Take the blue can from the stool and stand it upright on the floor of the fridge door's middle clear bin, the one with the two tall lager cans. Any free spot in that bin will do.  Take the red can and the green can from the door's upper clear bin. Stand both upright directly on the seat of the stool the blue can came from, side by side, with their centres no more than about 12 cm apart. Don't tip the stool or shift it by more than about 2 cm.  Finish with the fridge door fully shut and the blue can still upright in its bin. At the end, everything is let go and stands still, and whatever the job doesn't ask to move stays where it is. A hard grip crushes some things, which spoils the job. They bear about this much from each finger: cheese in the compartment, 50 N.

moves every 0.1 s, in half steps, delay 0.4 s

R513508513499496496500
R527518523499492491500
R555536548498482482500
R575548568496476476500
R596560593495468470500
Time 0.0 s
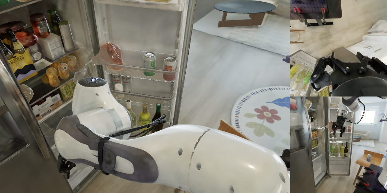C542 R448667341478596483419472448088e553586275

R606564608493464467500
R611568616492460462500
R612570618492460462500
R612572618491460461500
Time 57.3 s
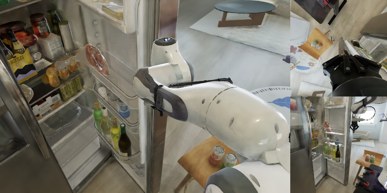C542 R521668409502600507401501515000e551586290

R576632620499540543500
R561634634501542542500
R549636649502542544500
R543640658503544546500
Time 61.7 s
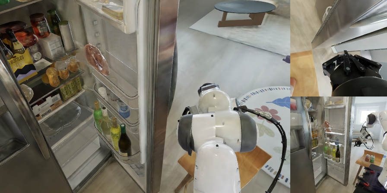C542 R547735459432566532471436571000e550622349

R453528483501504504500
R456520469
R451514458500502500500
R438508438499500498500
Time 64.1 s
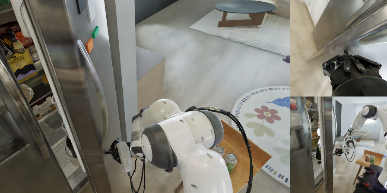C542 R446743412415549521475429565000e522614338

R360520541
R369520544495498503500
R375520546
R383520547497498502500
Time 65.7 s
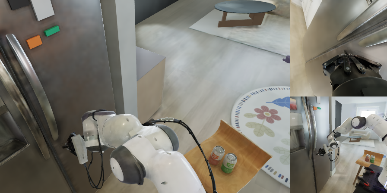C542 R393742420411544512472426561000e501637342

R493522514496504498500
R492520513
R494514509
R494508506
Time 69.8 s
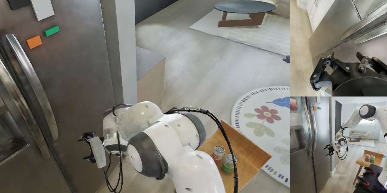C542 R419732409412545513472427562088e515615335

R499506503
R498504501
hold
hold
hold
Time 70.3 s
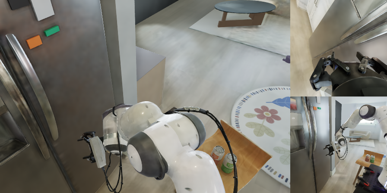C542 R419732409412545513472427562088e515615335

hold
hold
hold
hold
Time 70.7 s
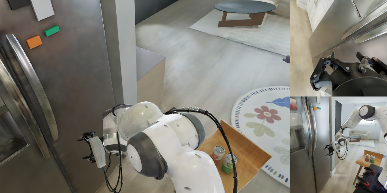C542 R418732410412545513472427562088e515616336

hold
hold
hold
hold
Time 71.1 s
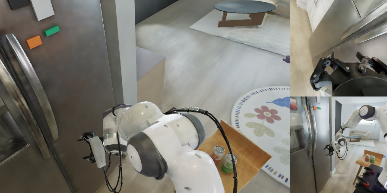C542 R418732410412545513472427562088e515616336

hold
hold
hold
hold
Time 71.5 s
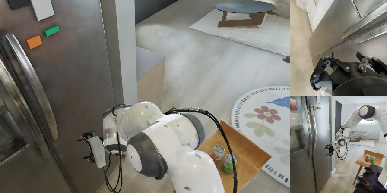C542 R418733410412545513472427562088e515616336

done
